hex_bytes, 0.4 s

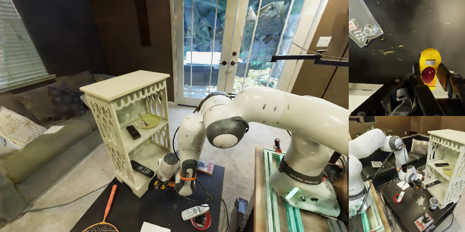R -130 850 547, -27 94 21, -55 3 -83, 27. Camera 967, -2 52 86, 100 4 0

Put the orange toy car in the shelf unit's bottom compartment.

6D25F97D38057B7836FEF
